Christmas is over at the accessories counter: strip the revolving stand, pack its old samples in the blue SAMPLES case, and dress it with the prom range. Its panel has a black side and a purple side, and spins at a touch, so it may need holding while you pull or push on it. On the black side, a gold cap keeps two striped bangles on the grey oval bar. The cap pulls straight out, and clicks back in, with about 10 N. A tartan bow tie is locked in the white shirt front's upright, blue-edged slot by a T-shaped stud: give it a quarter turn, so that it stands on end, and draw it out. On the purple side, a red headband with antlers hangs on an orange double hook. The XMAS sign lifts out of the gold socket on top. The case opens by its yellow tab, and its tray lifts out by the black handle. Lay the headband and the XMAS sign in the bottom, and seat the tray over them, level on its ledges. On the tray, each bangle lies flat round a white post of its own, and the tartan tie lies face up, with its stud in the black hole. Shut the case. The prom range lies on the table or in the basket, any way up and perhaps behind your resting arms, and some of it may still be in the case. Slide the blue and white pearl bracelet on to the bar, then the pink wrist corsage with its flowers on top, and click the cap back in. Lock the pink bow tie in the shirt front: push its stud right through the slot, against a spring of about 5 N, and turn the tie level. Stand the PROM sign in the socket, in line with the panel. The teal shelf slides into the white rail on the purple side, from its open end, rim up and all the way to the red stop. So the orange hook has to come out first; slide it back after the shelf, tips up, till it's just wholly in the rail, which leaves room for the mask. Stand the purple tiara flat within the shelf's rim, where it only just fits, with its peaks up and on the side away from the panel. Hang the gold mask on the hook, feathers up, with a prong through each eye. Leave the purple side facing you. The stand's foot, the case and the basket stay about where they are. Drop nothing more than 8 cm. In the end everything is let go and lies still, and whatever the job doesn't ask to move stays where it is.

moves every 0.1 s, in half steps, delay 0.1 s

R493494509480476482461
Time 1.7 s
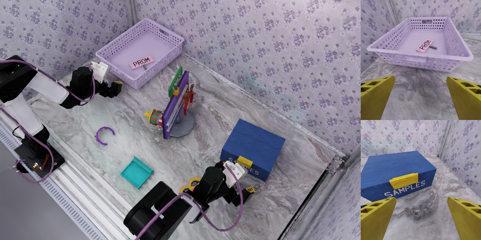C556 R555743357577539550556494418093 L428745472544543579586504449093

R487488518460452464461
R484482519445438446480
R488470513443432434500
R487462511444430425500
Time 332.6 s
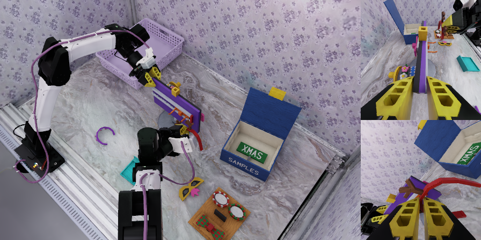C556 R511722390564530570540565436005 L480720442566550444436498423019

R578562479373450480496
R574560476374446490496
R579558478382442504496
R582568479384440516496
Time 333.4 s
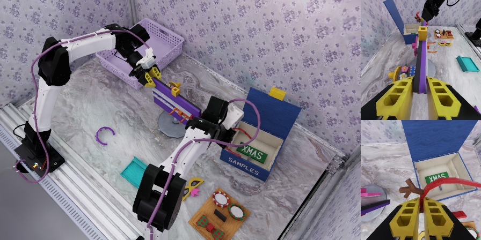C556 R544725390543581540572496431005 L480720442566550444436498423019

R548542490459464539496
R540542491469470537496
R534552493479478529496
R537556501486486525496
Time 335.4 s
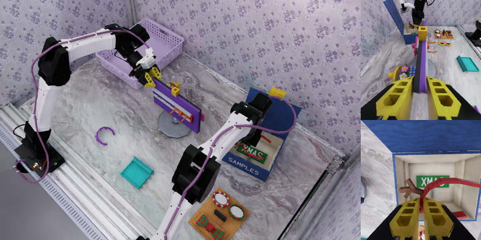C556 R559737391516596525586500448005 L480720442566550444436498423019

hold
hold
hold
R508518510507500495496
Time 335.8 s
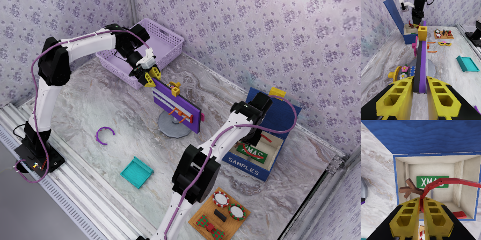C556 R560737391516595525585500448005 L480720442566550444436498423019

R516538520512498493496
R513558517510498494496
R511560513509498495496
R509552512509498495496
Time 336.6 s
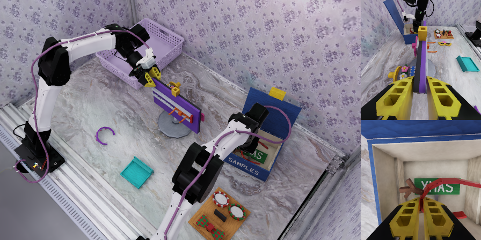C556 R560750391516595527585501448005 L480720442566550444436498423019

R500538500500498500496
R499534498
R500526500
R500522500
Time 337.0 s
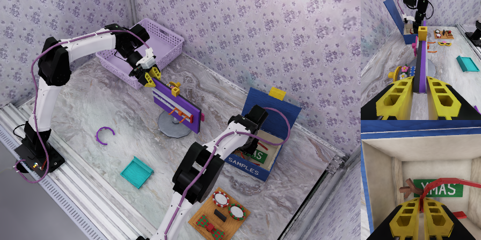C556 R560752392516595528585501448005 L480720442566550444436498423019

R500520500
R500518500
R500518500
R499516498500498500524
R499510498500498500524
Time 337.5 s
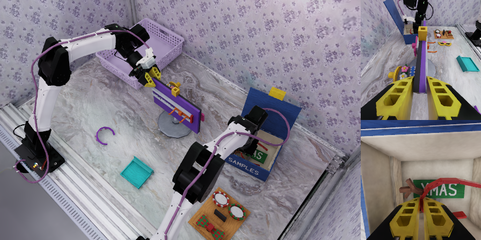C556 R560753392516595528585501448008 L480720442566550444436498423019

R500504500502498499517
hold
hold
hold
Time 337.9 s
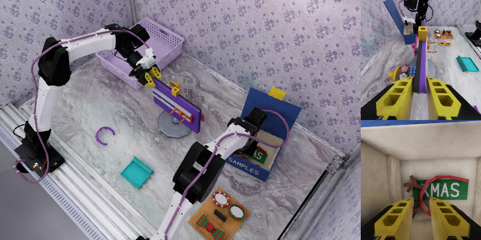C556 R560755392516595528585501448027 L480720442566550444436498423019

hold
hold
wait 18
R493476481493502505500
R485454465488502509500
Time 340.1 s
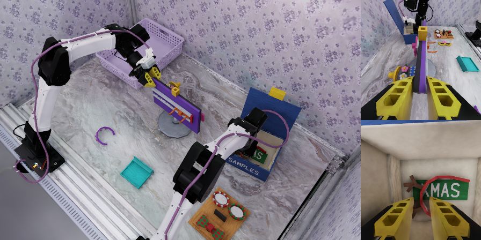C556 R560755391516595528586501448027 L480720442566550444436498423019

R494416462490518508500
R508378469497532503500
R499366458501560497500
R477378434499584498500
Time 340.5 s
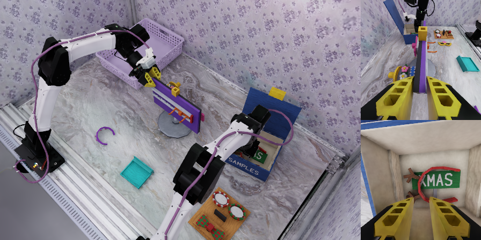C556 R560747388514596524581503442027 L480720442566550444436498423019

R454418402492602501500
R443460385487612505500
R438496376482618505500
R437510379483620500500
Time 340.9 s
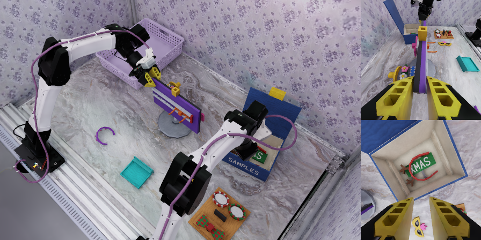C556 R553734373521597513541503409027 L480720442566550444436498423019

R439512380486622490500
R441508379488622481500
R443504378489620472500
R445504378490616468500
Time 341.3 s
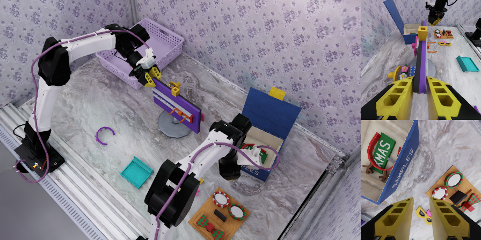C556 R542738355524597493486497401027 L480720442566550444436498423019

R448506387493604464500
R454508396495590464500
R468516410494568468500
R482524424492550473500
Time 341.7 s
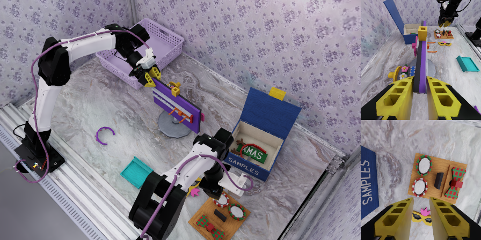C556 R533741341528594481447498415027 L480720442566550444436498423019

R498524443490532478500
R508522459489520483500
R514506475492512486500
R515498484493506488500
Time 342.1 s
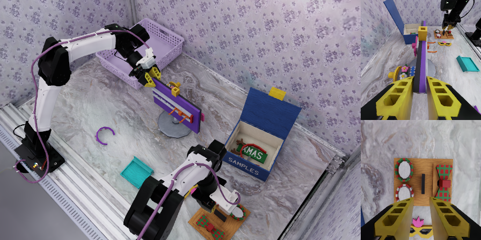C556 R530747333529592474435499424027 L480720442566550444436498423019

R514492486493504488500
R511492485491504488500
R510492481490504491500
R510490481490504491500
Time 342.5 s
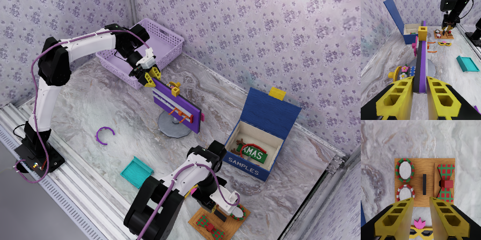C556 R531747334530592474434501425027 L480720442566550444436498423019

R506492483491502493500
R503494486492502495500
R500496489493502498500
R496498491
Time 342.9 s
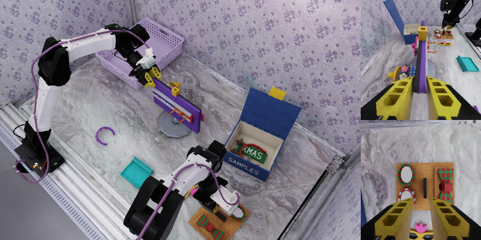C556 R533746332534590472433502426027 L480720442566550444436498423019

R495498493
R497500497
hold
hold
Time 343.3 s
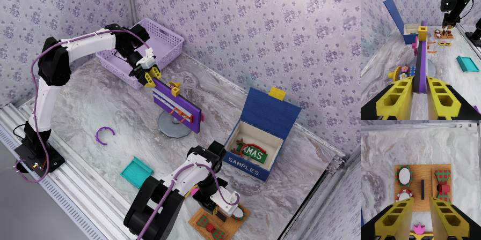C556 R532746331533589470432500426027 L480720442566550444436498423019

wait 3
R509520501502498499500
R519538499504496499500
R522552490
R520560484501498502500
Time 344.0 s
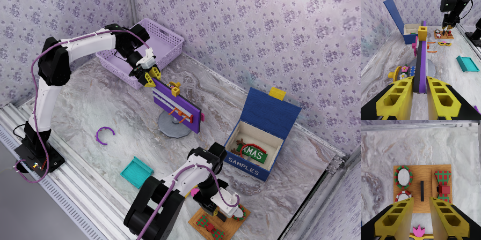C556 R533748330533589470432500427027 L480720442566550444436498423019

R516550492
R515540501
R511532502502496499500
R508530499
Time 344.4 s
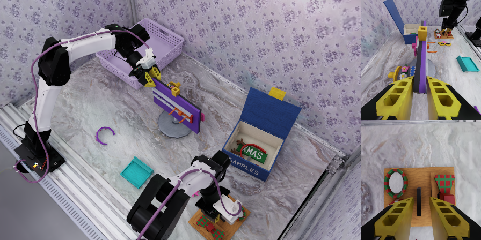C556 R534754327532589469431499427027 L480720442566550444436498423019

R506526498
R504522500
R505516502
R505516502
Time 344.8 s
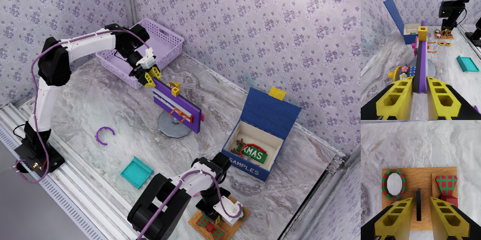C556 R535755327532589469432499427027 L480720442566550444436498423019

R504516500
R504516500
R503512501
R503506503
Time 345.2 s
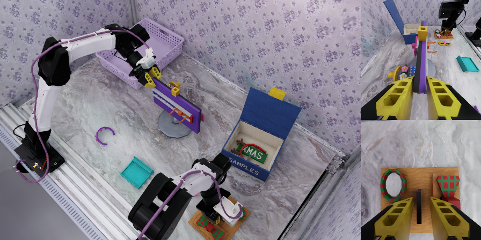C556 R535757327532589469432499427027 L480720442566550444436498423019

hold
hold
hold
hold
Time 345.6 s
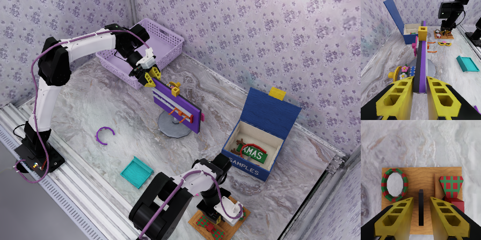C556 R535757327533589470433500426027 L480720442566550444436498423019

hold
R497500499498500501473
R497500499498500501473
R499500498498500501490
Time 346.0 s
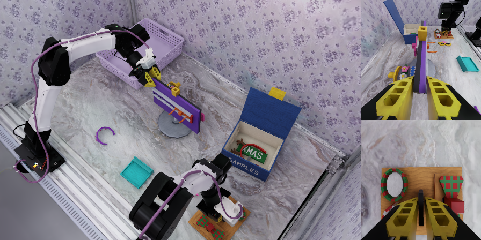C556 R535757327533589470433500426009 L480720442566550444436498423019

R497500499498500501494
R497500499498500501494
R497500499498500501494
R493486492495500504494
R489472487494500507494
R492460490495500504494
R496448495
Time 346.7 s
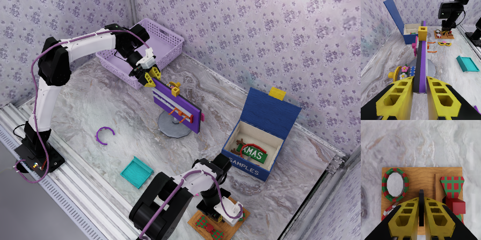C556 R535757326532589468433497426007 L480720442566550444436498423019

R504444505504500499494
R509442512509500495494
R508452510509500495494
R505462509507500495494
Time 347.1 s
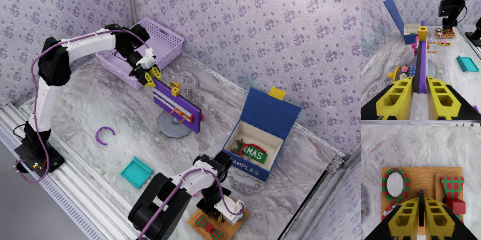C556 R535753326530589466433495426007 L480720442566550444436498423019

R505468507507500495494
R505472507507500495494
R507472508507500495494
R507472508509500495494
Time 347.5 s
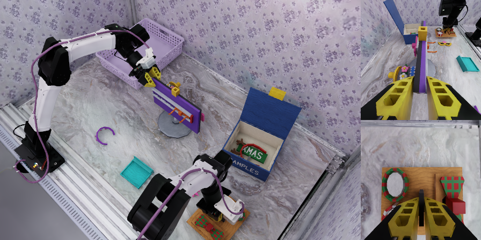C556 R534752326530589466433495426007 L480720442566550444436498423019

R507474508507500495494
R504482505505500496494
R501494502
hold
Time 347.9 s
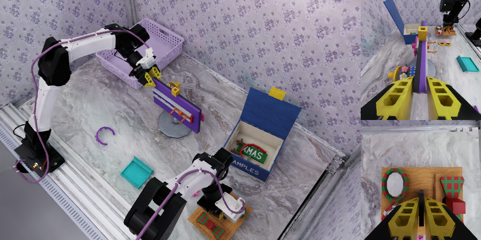C556 R535749327532589469433499426007 L480720442566550444436498423019

hold
hold
R498484518499468513494
R496466536497434525494
R507434568504410526494
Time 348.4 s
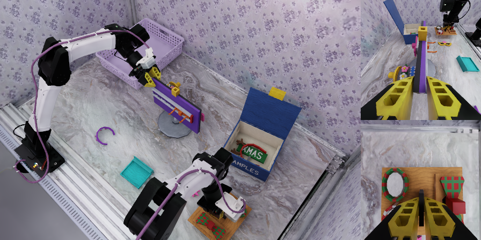C556 R535748328532590470438496422007 L480720442566550444436498423019

R517410590514396525494
R530404606518390519494
R537408614518386514494
R546426626517384504494
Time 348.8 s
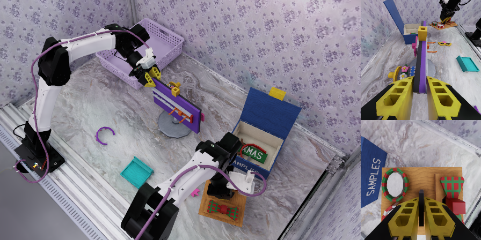C556 R540733341533594492480499402007 L480720442566550444436498423019

R557444639516384498494
R565478649512386493494
R572494656515388488494
R578506661520394484494
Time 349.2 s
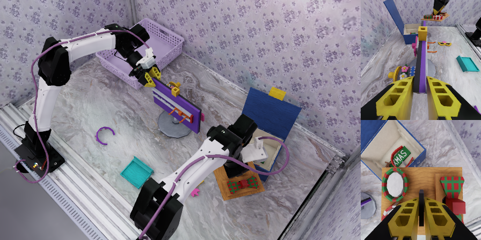C556 R548722357531594514533503406007 L480720442566550444436498423019

R582508664523398481494
R588504659527410477494
R592500657529420476494
R578510631528438479494
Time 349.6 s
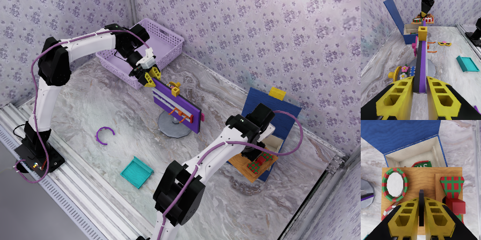C556 R562725378524592532574504432007 L480720442566550444436498423019

R563524609525454482494
R533536571520470490494
R520538552518480495494
R517524545518486495494
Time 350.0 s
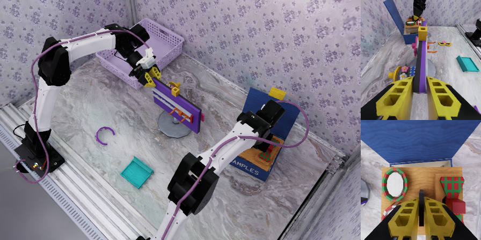C556 R567729385522590538583503445007 L480720442566550444436498423019

R515520539516490496494
R512518538516492498494
R512518538515494499494
R512518536515494499494
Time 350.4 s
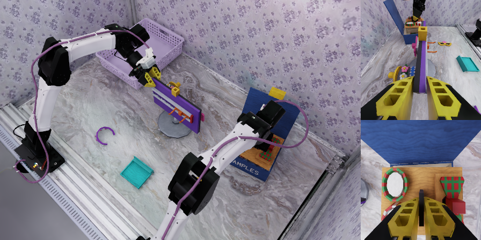C556 R567729386522589540584503447007 L480720442566550444436498423019

R512516536515494499494
R512516532513494499494
R513510527510496498494
R510502520509498496494
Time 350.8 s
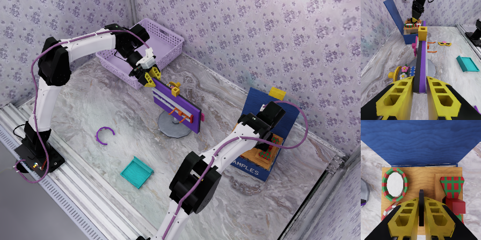C556 R567732389520588542585505448007 L480720442566550444436498423019

R509492514507500495494
R507490508505500496494
R505490502
R503492501
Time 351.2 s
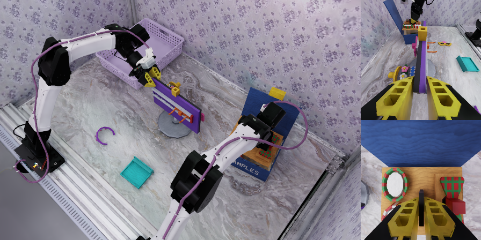C556 R568733391521587545586506449007 L480720442566550444436498423019

R502492499
R501494497
R501494497
R500494500
R500494500
R500494500
R500494500
R500494500
R500494500
R500494500
R500494500
R500494500
R499496498
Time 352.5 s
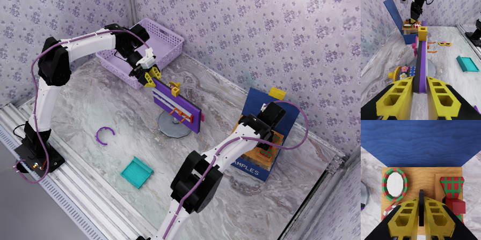C556 R569732391521586546586506449007 L480720442566550444436498423019

hold
hold
hold
hold
hold
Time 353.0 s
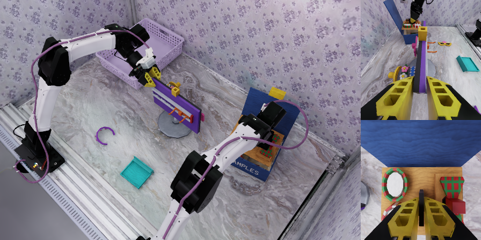C556 R569732391521586546586506449007 L480720442566550444436498423019

hold
R503504501
R504510505503500497494
R506516504
R506524504
R503528503500500500494
R503530501
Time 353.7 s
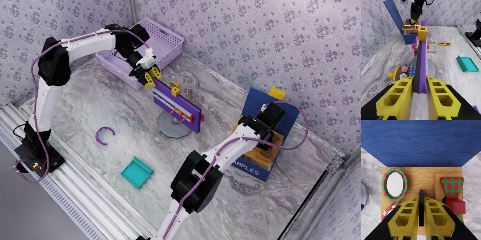C556 R569733391521586546586506449007 L480720442566550444436498423019

R503526501
R503526501
R503522501
R503518503
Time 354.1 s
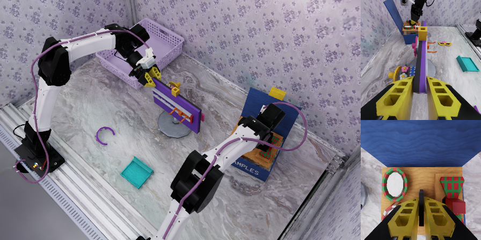C556 R569734391521587546586506449007 L480720442566550444436498423019

R503518503
R503518501
R503512501
R503508501
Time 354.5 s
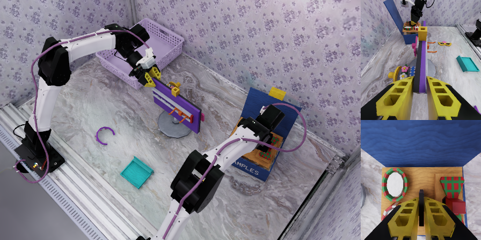C556 R569736391521586546586506449007 L480720442566550444436498423019

R501506502
R500506500
R499508498
R499508498
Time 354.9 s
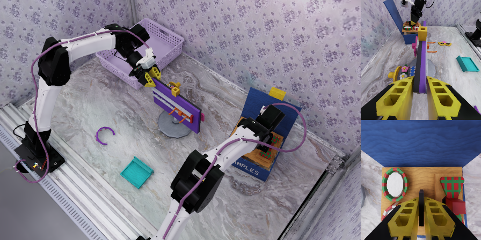C556 R569736391522586547586506449007 L480720442566550444436498423019

R499506498
R499506498
R499506498
R499506498
R499506498
R499504498
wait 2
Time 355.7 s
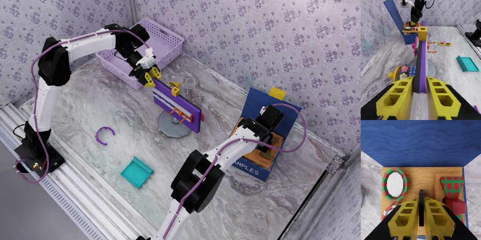C556 R569736391521586546586506449007 L480720442566550444436498423019

hold
R500500494
R498498490
R501498487
R501492487
R502486493
R502484493
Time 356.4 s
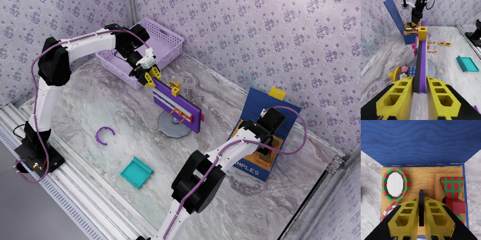C556 R569738390520587545586506449007 L480720442566550444436498423019

R502482495
R502482495
R502482495
R502482495
R500482496
R500482496
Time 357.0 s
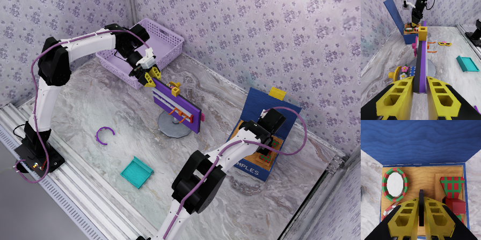C556 R569738389520587545586507450007 L480720442566550444436498423019

R501482497
R500482496
R501482497
R501482497
R501484497
R501488497
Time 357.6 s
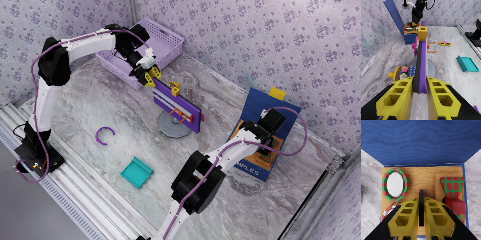C556 R569737389520586546586507450007 L480720442566550444436498423019

R500494500
hold
R500504500
R500504500
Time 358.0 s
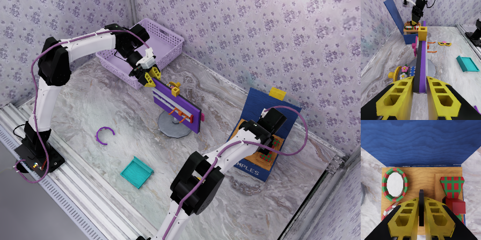C556 R569736389521586547586507450007 L480720442566550444436498423019

R500504500
R500504500
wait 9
R498510501494500500494
R496518501487500499494
R496524501484500498494
R497528503481500496494
R496534512485498499494
R492536524488496502494
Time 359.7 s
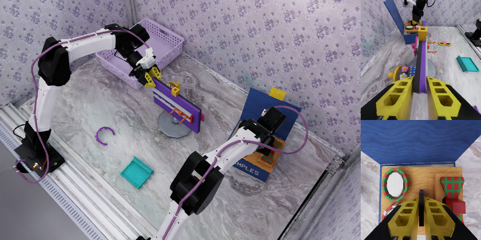C556 R571736386525588540585501447007 L480720442566550444436498423019

R489536528493494503494
R486532525495494504494
R486528520498494505494
R488526519500494504494
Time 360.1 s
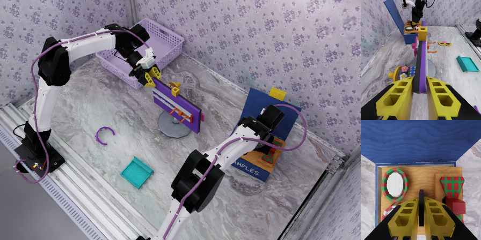C556 R571737387526589537585498447007 L480720442566550444436498423019

R489526521500494504494
R489526521500494504494
R491524521500494504494
R491520516500494504494
R492520514
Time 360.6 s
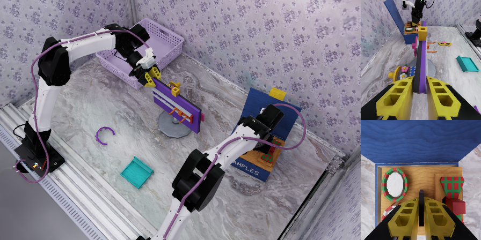C556 R570738388525589537585497448007 L480720442566550444436498423019

R493514505
R493514503
R493514503
R493512503
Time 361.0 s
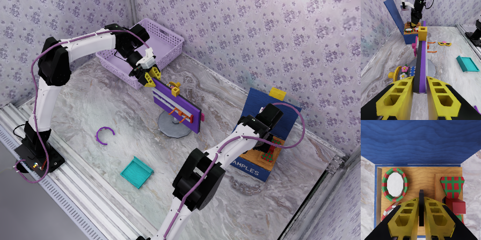C556 R571738389526589537586497449007 L480720442566550444436498423019

R493512503
R493512503
R493512503
R489502498498500507494
R485494493497500510494
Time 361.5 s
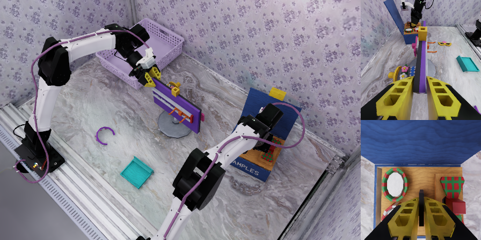C556 R571738389525589537586496449007 L480720442566550444436498423019

R485482495498500507494
R488472496500500506494
R489464498
R494456500503500503494
